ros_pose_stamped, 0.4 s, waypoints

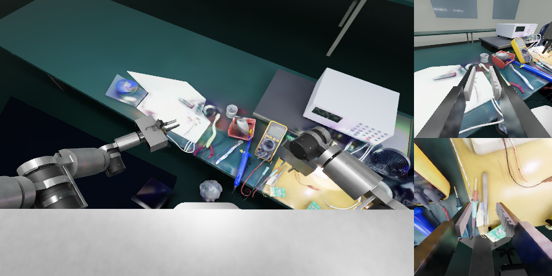R 376 -349 76, 0 1 -100, -69 -72 -1, 34. L 541 139 172, 55 -80 -25, -82 -57 1, 19. Base. Camera 83 2 905, 47 0 -88, 0 -100 0
right_pose: {position: {x: 0.3764, y: -0.3489, z: 0.0755}, orientation: {x: -0.928, y: 0.372, z: 0.000, w: 0.003}}
right_gripper: {position: 0.0335}
left_pose: {position: {x: 0.5414, y: 0.1386, z: 0.1724}, orientation: {x: 0.700, y: -0.365, z: 0.542, w: 0.288}}
left_gripper: {position: 0.0194}
base: {forward: 0.0000, left: 0.0000, turn_left: 0.000}

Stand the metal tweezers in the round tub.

right_pose: {position: {x: 0.3749, y: -0.3496, z: 0.0630}, orientation: {x: -0.928, y: 0.372, z: 0.000, w: 0.003}}
right_gripper: {position: 0.0322}
left_pose: {position: {x: 0.5470, y: 0.1358, z: 0.1678}, orientation: {x: 0.697, y: -0.363, z: 0.547, w: 0.288}}
left_gripper: {position: 0.0189}
